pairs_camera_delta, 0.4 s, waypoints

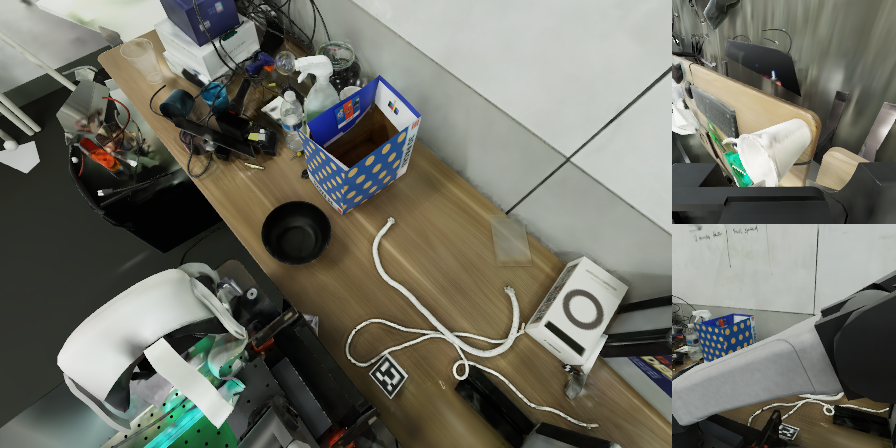R 412 718 407, 49 70 52, -57 -19 80, 48. Camera 784, 0 -41 -91

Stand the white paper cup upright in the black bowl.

position x=+17 y=+15 z=+9 rotation rx=-1.0 ry=+0.6 rz=-0.3 grip=-1
